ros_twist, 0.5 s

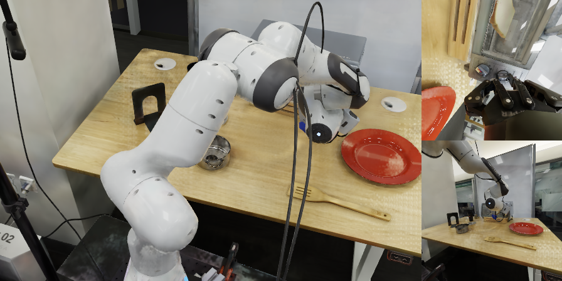R 789 -257 175, 98 0 -20, 19 30 94, 32. Camera -472 -346 1034, 67 29 -68, 40 -92 0

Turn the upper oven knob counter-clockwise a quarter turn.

twist: {linear: {x: 0.000, y: 0.000, z: -0.001}, angular: {x: 0.00, y: 0.00, z: 0.00}}
gripper: {position: 0.051}
